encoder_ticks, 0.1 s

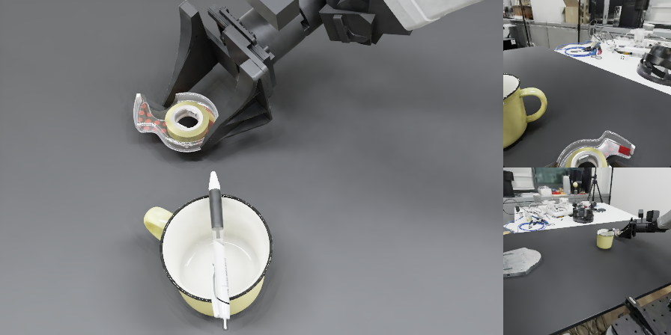R joints -23 159 111 22 -65 -25, 613 -105 31, 71 68 -18, 70 -72 2, 60. Camera 526 211 557, 3 -45 -89, -100 -7 0
1782,3857,3316,2293,1306,1762,60

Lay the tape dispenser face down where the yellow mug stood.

1783,3896,3340,2297,1291,1778,50
